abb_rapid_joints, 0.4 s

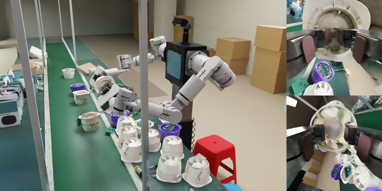R joints 161 -57 -156 -45 160 81 -34, 576 -95 360, 0 100 0, 51 0 -86, 67. L joints -132 -93 93 -71 -88 90 30, 576 -18 364, -6 -100 -4, -82 3 58, 25. Camera 901 1618 908, -32 -88 -34, -94 34 0
T_ROB_R: MoveAbsJ [161.4,-56.5,-156.3,-45.0,160.1,81.3,-34.3], vmax, fine, tool0;
T_ROB_R: g_MoveTo 66.8;
T_ROB_L: MoveAbsJ [-131.6,-93.2,93.4,-71.2,-88.0,90.2,30.1], vmax, fine, tool0;
T_ROB_L: g_MoveTo 25.0;

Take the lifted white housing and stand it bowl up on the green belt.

T_ROB_R: MoveAbsJ [161.4,-56.4,-156.3,-45.3,160.0,81.1,-34.3], vmax, fine, tool0;
T_ROB_R: g_MoveTo 101.0;
T_ROB_L: MoveAbsJ [-131.8,-93.0,93.2,-70.9,-88.2,90.4,30.2], vmax, fine, tool0;
T_ROB_L: g_MoveTo 89.6;
